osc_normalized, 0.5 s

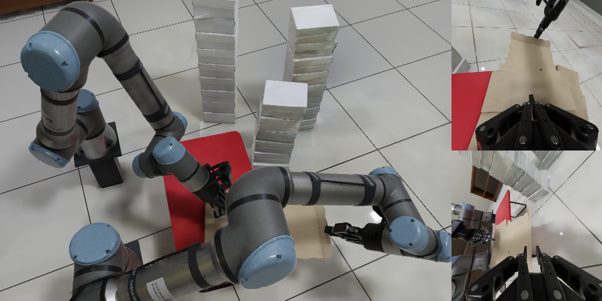R 640 -327 28, -54 61 -58, 61 -19 -77, 24. L 373 -194 51, 48 -37 -79, -28 -92 26, 0. Camera 189 -703 1088, 18 57 -80, 95 -31 0

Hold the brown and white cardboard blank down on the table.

[0.110, -0.057, 0.075, 0.000, 0.000, 0.000, 0.47, 0.000, 0.000, 0.000, 0.000, 0.000, 0.000, 1.00]
